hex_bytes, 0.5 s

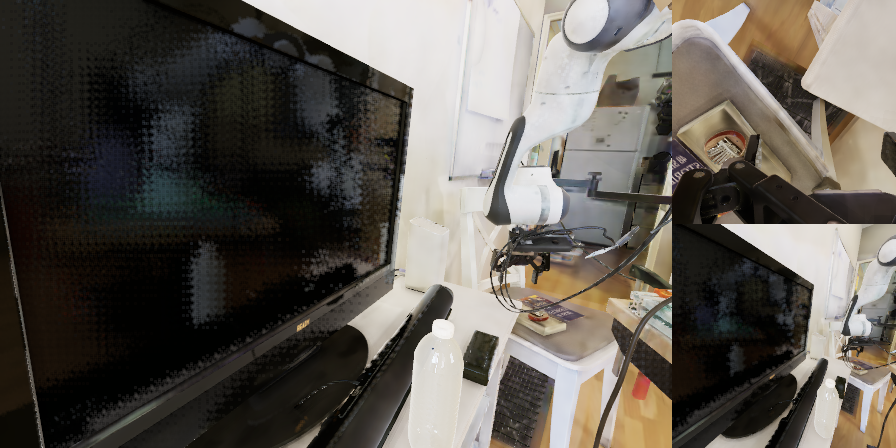R 545 363 905, 11 98 14, -98 8 16, 88. Camera 410, 1 22 98, 100 -4 0

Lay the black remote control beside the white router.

A879607218207B18CB000
